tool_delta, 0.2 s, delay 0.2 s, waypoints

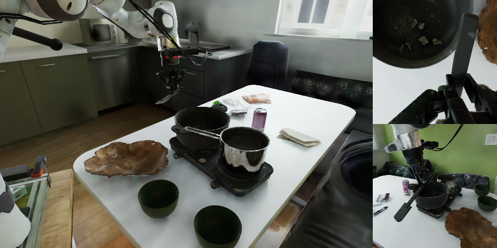R -57 316 933, 8 98 -18, -85 -2 -52, 21. Camera 567, 0 45 89, 100 0 0

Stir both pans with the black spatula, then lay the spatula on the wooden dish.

R598460421522549461479
